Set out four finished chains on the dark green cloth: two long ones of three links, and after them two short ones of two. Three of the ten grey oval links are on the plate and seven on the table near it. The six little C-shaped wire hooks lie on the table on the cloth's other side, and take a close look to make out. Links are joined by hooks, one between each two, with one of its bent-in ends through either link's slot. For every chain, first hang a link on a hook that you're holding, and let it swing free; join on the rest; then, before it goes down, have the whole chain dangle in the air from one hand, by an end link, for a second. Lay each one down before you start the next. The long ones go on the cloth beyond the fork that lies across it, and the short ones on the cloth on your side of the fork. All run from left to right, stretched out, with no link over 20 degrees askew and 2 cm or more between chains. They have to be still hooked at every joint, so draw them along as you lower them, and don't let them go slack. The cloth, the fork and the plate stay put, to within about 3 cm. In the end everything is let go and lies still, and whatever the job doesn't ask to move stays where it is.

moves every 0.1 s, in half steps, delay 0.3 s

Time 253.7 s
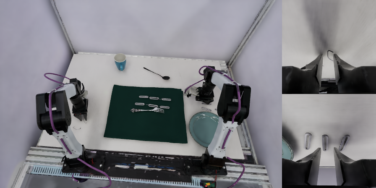C557 R603725386501600501505499600029 L418729357500600498599500512024

R498502486494498501500
R498502489
R498502493
R498500496
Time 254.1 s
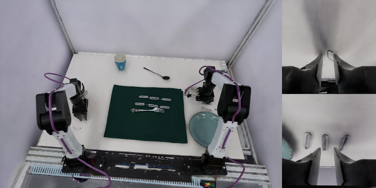C557 R603725386501600500503500600029 L418729357500600498599500512024

hold
hold
hold
R499506502502506501500
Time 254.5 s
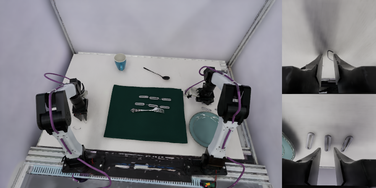C557 R603725385501600498503502600029 L418729357500600498599500512024

R500512503502508501500
R500514503502510501500
R502518501500510500500
R502522504502508501500
R502522507502506501500
R501518508504506501500
R502512511504506501500
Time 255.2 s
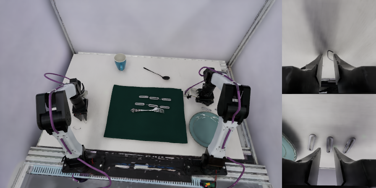C557 R603727384500600497505503600029 L418729357500600498599500512024

R502508511506506499500
R503504512506506499494 L501502498500500500494
R503504512506504499494 L501502498500500500494
R502504511504504501488 L501502498500500500488
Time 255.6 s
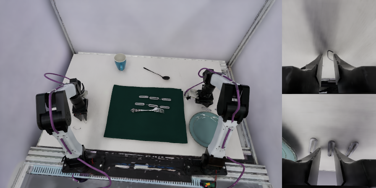C557 R603729383500600496505504600029 L418729357500600498599500512024

R501504508504504501488 L498502499500500500490
R501504506503504500488 L497502498499500502491
R500504503502502501491 L496502499500500503493
R500502500500500500493 L494502498500500503495
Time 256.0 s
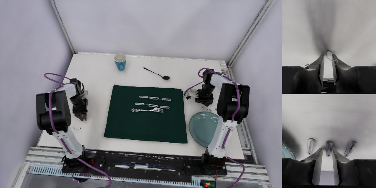C557 R603729384500600497506503600019 L418729357501600498599499512015

R500502500500500500495 L494502498
R500502500499500502495 L491502498
R500502500499500502504 L491502498
L491502498
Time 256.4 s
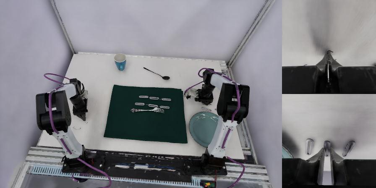C557 R603729385501600498508502600012 L419729357503600498599497513001

L491502498
L491502498
L491502498
L491502498
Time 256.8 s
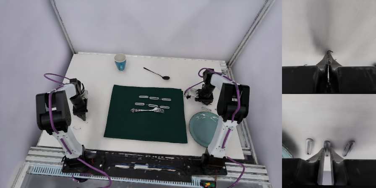C557 R603729385501600498508502600012 L419729357503600498599497513001

L491502498
L491502498
L491502498
L491502498
R498484499 L491482498
R498464499 L491464498
R498464499 L491464498
R499466502 L492466501
R499472502 L494466508
R499474502 L493466512506502502500
R499476504 L495468514508502503500
R500480507 L494468515508502503500
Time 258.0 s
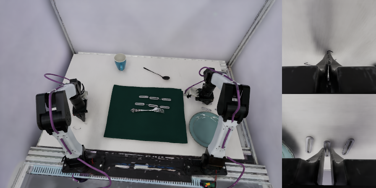C557 R603728384500600497508503600012 L418729356502600495599499513001

R498484506 L495470516508502503500
R500484507 L496480512
R498486506 L499492504
R499488504
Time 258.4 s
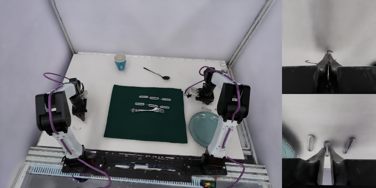C557 R603727384500600496508504600012 L418727356501600497599500513001

R499494504 L501504496
L501504498
R499504502
R500504500
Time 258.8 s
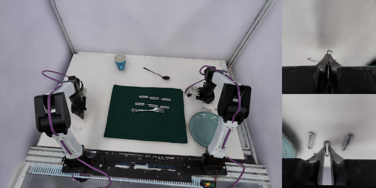C557 R603725385500600498508502600012 L417724358500600499599500512001

R500504500
R498504499
R498504499
R498504499
R501504498
R501504498
R501504498
R500504497 L500504497
R498504499 L500502497
R500504497 L501502496
R501504498 L502502497
R495486496505504514500 L506486499514506495500
R486466495509508527500 L508468499527512491500
R472448491517512540500 L518450499541516486500
R462432487522516547500 L527432511553520483500
R442424481525516549500 L541428519560522480500
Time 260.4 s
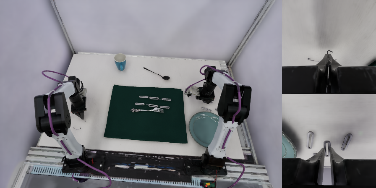C557 R602724385496600499509501600012 L418725356500600499600500510001

R422432471523516552500 L554434518558524479500
R407446464517516553500 L562440514554524478500
R403452466515518554500 L568440516551524479500
R418464478515516544500 L558452519542520481500
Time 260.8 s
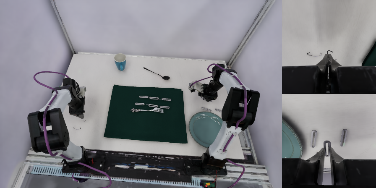C557 R597714383477597511516492598012 L421715355507597523600493501001

R416464484516514542500 L566454519540520483500
R412464486519514542500 L567454518540520483500
R411464488518512539500 L566456515539518482500
R406460489520512540500 L570448517542518481500
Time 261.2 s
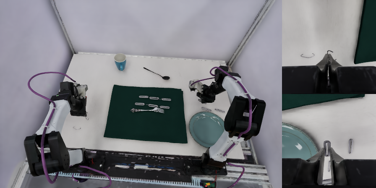C557 R587708377460590518526492596012 L427707355515590541599488491001

R404458490520514540500 L571448519543516480500
R404462490520514540500 L575450517540516480500
R401462488519514542500 L578448516541516479500
R400460492520514543500 L578446519541514479500
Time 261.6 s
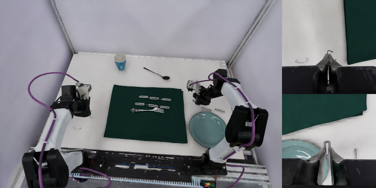C557 R577704373449582525531490595012 L434703355521583551597487481001

R399460494520514543500 L577446518541514479500
R398458496520514543500 L578444519541514479500
R398456498520514543500 L574442521541512479500
R400456500522516544500 L573442523543512480500
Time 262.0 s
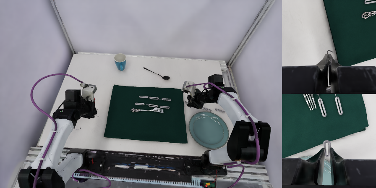C557 R564700368439572533538490592012 L444698355530573562595486471001

R402456501522516544500 L570442523543510480500
R402454501523516542500 L572440524544510481500
R407450507524518541500 L569438525544508481500
R409448511526520542500 L569436527546508479500
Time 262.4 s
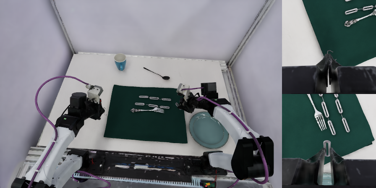C557 R549698363431560540544491589012 L455693354541560569590485460001

R409448514525524544500 L568434529547508478500
R418448516526524542500 L564434528547506478500
R416442519528526546500 L565430529550508477500
R417438520530526550500 L568426529551508476500
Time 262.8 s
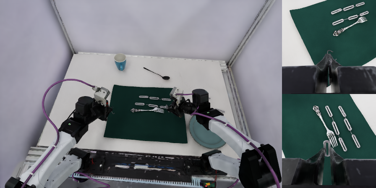C557 R533696358423544546549494587012 L466689355550546573585488449001

R428440523528526546500 L559430527548508476500
R428440523527526551500 L564430528551510476500
R431436525529528552500 L561428529552510474500
R443436525528526549500 L553430525548510476500
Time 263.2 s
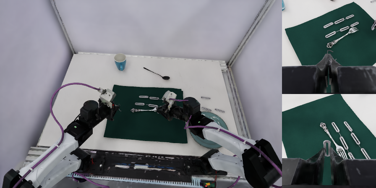C557 R521694356421532552553496584012 L475686357557532576581492442001

R451436525524520541500 L549428527540506480500
R463430532520518533500 L544426528534504481500
R466432532517516528500 L543432525528502483500
R464436528515512524500 L539432525524502485500
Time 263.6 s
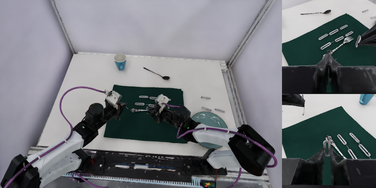C557 R509694356421519558559498581012 L483685359562519576578496437001

R466438522516508522500 L533426523522500484500
R473446519513508520500 L530420523523500482500
R476450519511506518500 L530424520522500484500
R474450518511506518500 L528432519519500484500
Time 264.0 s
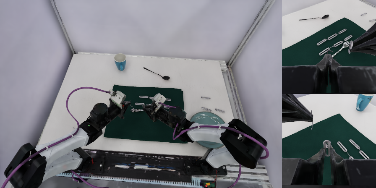C557 R505692358423513562563498578012 L488685362564515575576498436001

R474450518511506518500 L527434518519500484500
R476454515511506518500 L527434518519500484500
R482454514511506518500 L522434514518500486500
R488452513511506518500 L519434512518502486500
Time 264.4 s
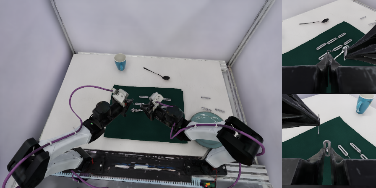C557 R501691359423512563563498577012 L491683364564513576576499436001

R490452513511506518500 L513434510516500485500
R490452513511504518500 L511440508516500485500
R490452510511504518500 L511442508515500486500
R492452511511504518500 L511442508515502486500
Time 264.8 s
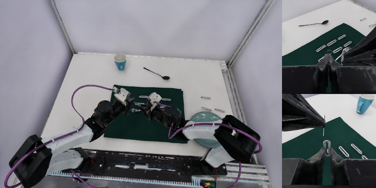C557 R500691360424512563564498577012 L492682365564512576577500436001

R493456510511504516500 L511446506514502488500
R494464508508502513500 L508460503510502490500
R496474505506502509500 L506480499506502495500
R499486502504500505500 L504494498
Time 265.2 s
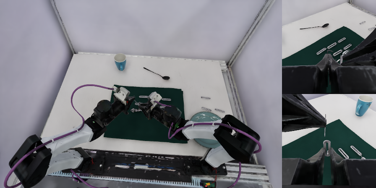C557 R499689361424508565565499576012 L493677366564506577577500436001

R500494500
L501504498
R501506498 L500506497
R501506498 L498506499
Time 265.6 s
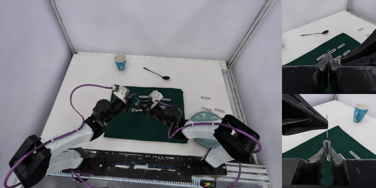C557 R499685361424502565565500576012 L494674366564502576576500436001

R501506498 L498506499
R501506498 L498506499
R501506498 L498506499
R501506498 L498506499
R501506498 L498506499
R501506498 L498506499
R501504498 L498506499
R501504498 L498506499
R501506498 L498506499
R501506498 L498504499
R501504498
R501504498
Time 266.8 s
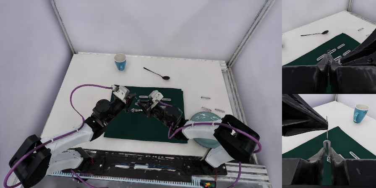C557 R499685361424502565565500576012 L494674366564502576576500436001

R501506498
R501504498
R501504498
R500496500
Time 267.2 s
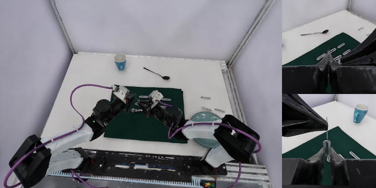C557 R499685361424502565565500576012 L494674366564503576576500436001

R500490500
R497482500
R496470502
R496458505
R495448506505500506500
R490454510505500506500
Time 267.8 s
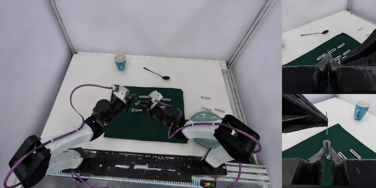C557 R499687361424506565565500576012 L494674366564502576576500436001

R486466512505500506500
R484474511504500505500
R483480512
R481486516
